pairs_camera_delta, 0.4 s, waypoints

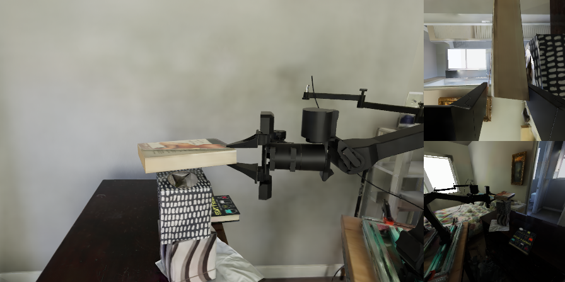R 44 30 583, -98 -3 20, 2 97 24, 34. Camera 506, 5 -96 -26

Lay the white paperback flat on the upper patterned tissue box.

position x=-3 y=+19 z=-4 rotation rx=-0.1 ry=+0.1 rz=+0.0 grip=-34
